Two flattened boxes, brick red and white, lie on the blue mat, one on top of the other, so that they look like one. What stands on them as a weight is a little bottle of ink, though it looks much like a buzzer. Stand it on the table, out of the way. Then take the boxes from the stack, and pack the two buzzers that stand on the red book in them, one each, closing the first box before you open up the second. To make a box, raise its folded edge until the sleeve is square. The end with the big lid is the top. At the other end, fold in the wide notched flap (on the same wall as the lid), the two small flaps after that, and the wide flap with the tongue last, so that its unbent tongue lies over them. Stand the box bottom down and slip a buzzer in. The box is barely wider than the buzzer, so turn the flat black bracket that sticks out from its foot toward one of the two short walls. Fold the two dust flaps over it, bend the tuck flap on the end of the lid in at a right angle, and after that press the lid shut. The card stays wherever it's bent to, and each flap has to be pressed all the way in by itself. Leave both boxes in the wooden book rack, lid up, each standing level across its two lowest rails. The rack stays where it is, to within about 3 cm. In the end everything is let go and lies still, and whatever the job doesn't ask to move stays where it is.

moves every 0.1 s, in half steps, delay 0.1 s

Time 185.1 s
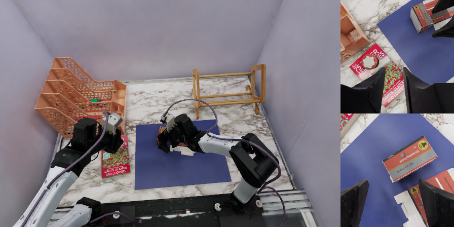C556 R488724358431560541560517578087 L443690343543559569585499447031

R488454525499566487500
R488464522499566487500
R486474521498566486500
R489478518498566486500
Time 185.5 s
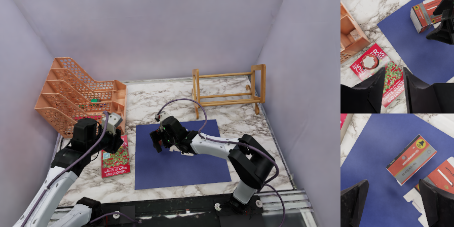C556 R484723357448568552578513561087 L443690343543559569585499447031

R489472518501566486495
R491466517502566487495
R491464514502566487495
R492466512502566487500
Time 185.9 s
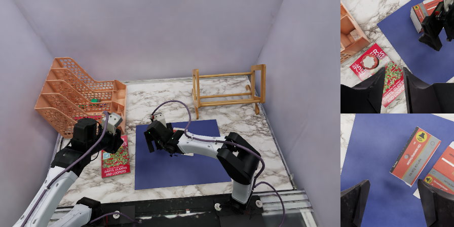C556 R481725356469575559592507539083 L443690343543559568585499447031

R495468510502564485500
R497470506501564483500
R505472512505550487500
R513472518506536492500
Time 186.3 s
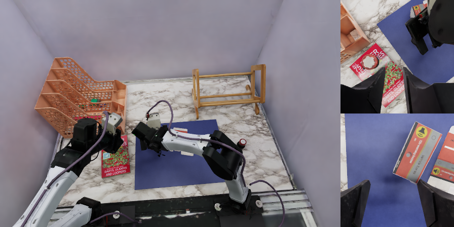C556 R476726356491579560599500515082 L443690343543559568585499447031

R522474521509524495500
R514468530510518499500
R503464535513514502500
R500462538514514503500
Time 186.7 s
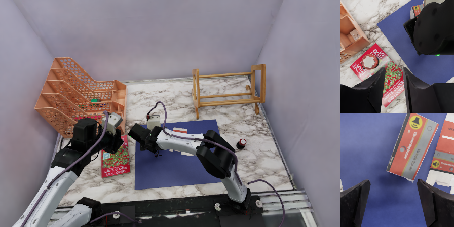C556 R477729355500582558600496506082 L443690343543559568585499447031

R501460537514512503500
R503456535514512503500
R503454533514510503500
R502452531514510503500
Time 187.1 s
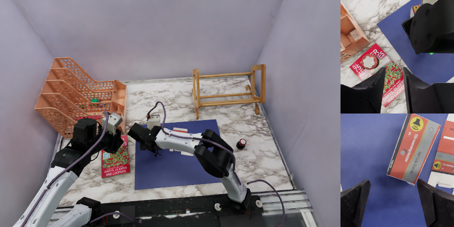C556 R477730356501582558600496505082 L443690343543559568585499447031

R503454530514508503500
R503454530515508502500
R503458527514508503500
R505466520511506500500
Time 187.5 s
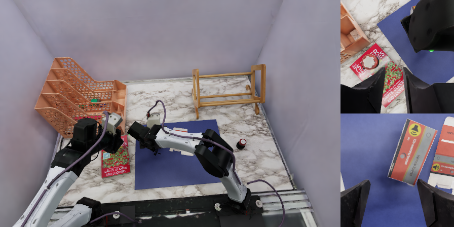C556 R477728358501580559600497503082 L443690343543559568585499447031

R504476510507504502500
R503482503
R500488500
R499488499
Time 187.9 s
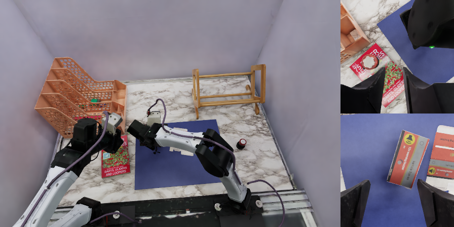C556 R477726360503578562600496500082 L443690343543559568585499447031

R499490499
R499490499
R499492499
R499496499
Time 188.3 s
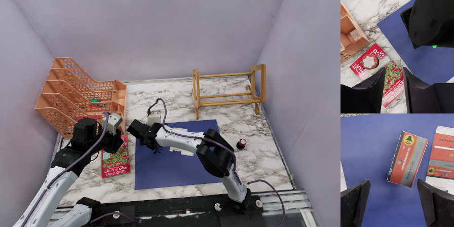C556 R477725360502578563600497500082 L443690343543559568585499447031

R499504499
R500508497
R500508497
R500508497
R500508497
R500508497
R500508497
R500506497
R500506497
R508508514499512499500
R517510530499526499500
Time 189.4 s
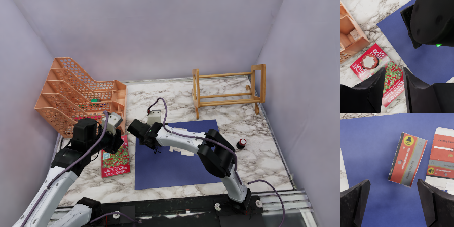C556 R477724360502577563600498500082 L443690343543559568585499447031

R524510543499538499500
R525512551500544497500
R523518536500534494500
R523522525499530490500
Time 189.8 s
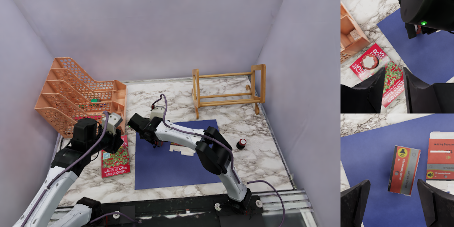C556 R479723366509578562599501485082 L444690343543559568585499447031

R522520521499526490500
R519516523500526492500
R520516522500522492500
R518520513502514490500
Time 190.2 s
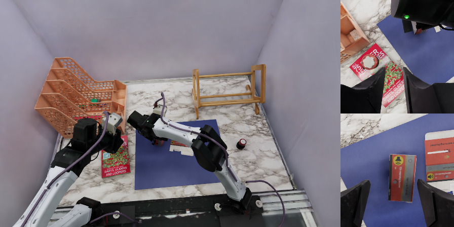C556 R480724368516579560597500474082 L444690343543559568585499447031

R510524507502508490500
R501526504500504492500
R500532503500502492500
R500528503500502492500
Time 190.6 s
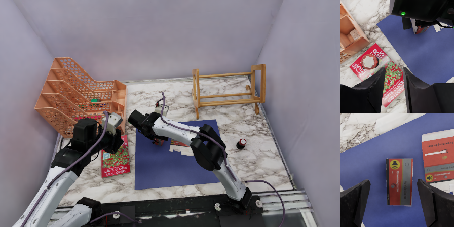C556 R481726369519579559595500470082 L444690343543559568585499447031

R498522504502502493500
R498518504502502493500
R498516504502502493500
R498516504502500493500
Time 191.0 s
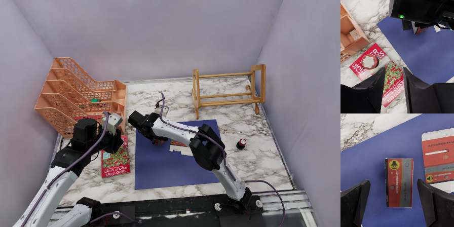C556 R481727369519579559595499470082 L444690343543559568585499447031

R498516504503500494500
R500512503503500494500
R499506501
hold
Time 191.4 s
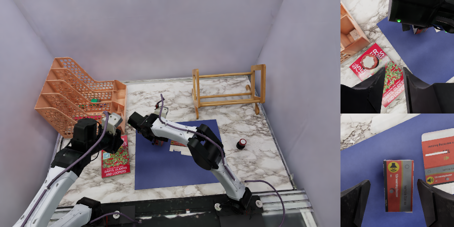C556 R482729370521578559595497469082 L444690343543559568585499447031

R497496503
R497496503
R497496500
hold
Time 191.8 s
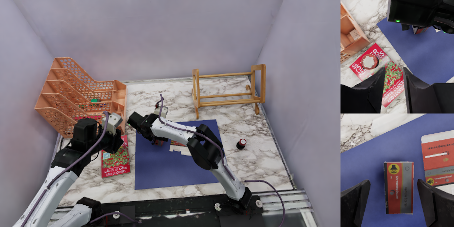C556 R482729370522577560595497469082 L444690343543559568585499447031

hold
R486496497500500503500
R473492498498498504500
R470486497497498506500
R478486493496498504500
R486486488494498503500
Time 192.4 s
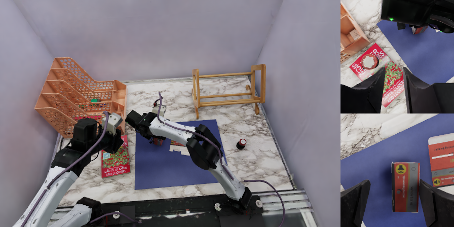C556 R478727372520577561595501469082 L444690343543559568585499447031

R489486488494498503500
R482488489493498504500
R479490489494496505500
R476492489494496505500
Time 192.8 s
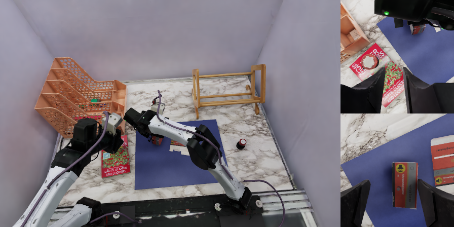C556 R476723373518576562595503468082 L444690343543559568585499447031

R476496486493496504500
R474496489494496505500
R474498489494496505500
R475502488493496504500
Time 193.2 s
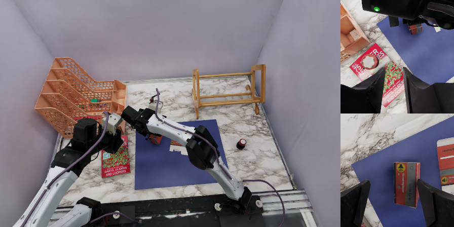C556 R473721374516576563595506468082 L444690343543559568585499447031

R474504489493498504500
R474504489493498504500
R475506488493496504500
R485508484491496502500
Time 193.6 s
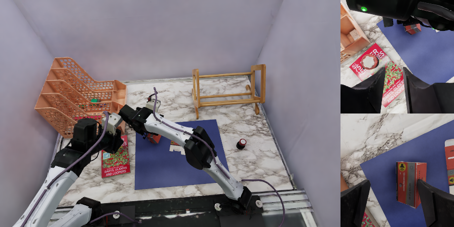C556 R469719376515575564594509468082 L444690343543559568585499447031

R491508484492496500500
R494508484492496500500
R494508484492496500500
R497514467490496495500
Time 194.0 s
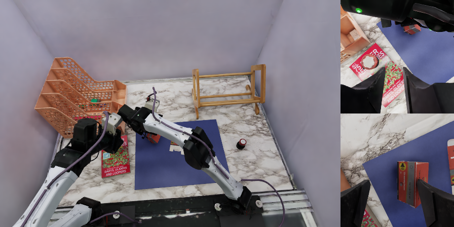C556 R468719376514575564594509468082 L444690343543559568585499447031

R499518457489496491500
R499520455490496490500
R502522458492496488500
R507518466493498490500
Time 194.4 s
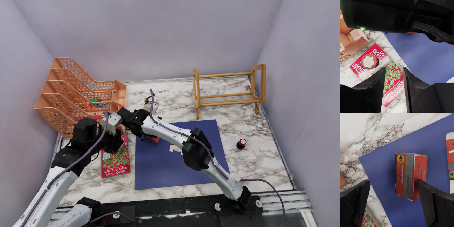C556 R467720371515577563595506470082 L444690343543559568585499447031

R514518474493500490500
R516518477493500487500
R519520480495500488500
R521522481493502487500
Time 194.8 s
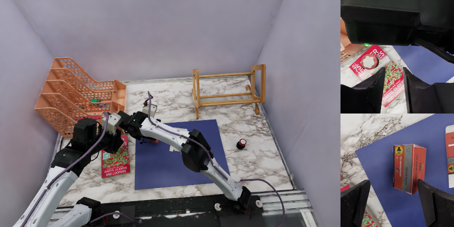C556 R467721368517577561595503470082 L444690343543559568585499447031

R522522482496504487500
R523520487496504487500
R517518489498502489500
R514512492498500491500
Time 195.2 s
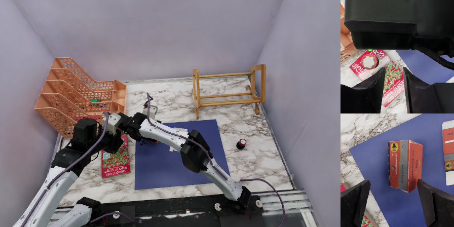C556 R468723367519578560595501469082 L444690343543559568585499447031

R513510493499500493500
R513508493499500493500
R513508493499500493500
R512508495499500493500
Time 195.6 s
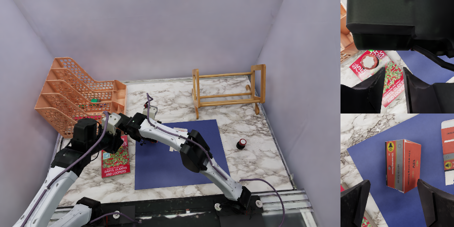C556 R469723367520578560595500469082 L444690343543559568585499447031

R512508495499500493500
R510508496
R507506496
R504504499
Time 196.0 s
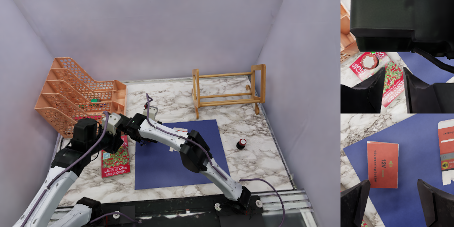C556 R470724366522577559595497469082 L444690343543559568585499447031

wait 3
L486502473
L471506448497502500500
L458508422496504501500
L464504435
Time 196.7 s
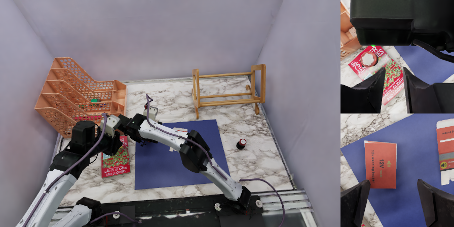C556 R470724366523577559595496469082 L442691340543559569585499447031

R486494502502498511500 L467504432497504503500
R474488505505498520500 L467506427496504501500
R472484505505498523500 L466508431
R460476504503496530500 L478504447
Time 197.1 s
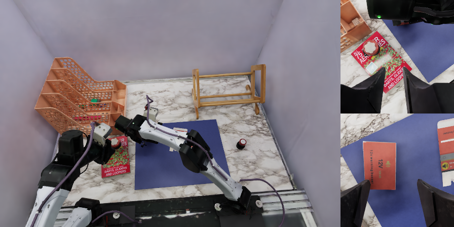C556 R470725366522577560595497468082 L435689331542557570586500449031

R455476504504496534500 L497508467496508501500
R457476501503496530500 L505512482493508501500
R465474500499496525500 L503510489493504501500
R478490518497496514500 L500508492494502500500
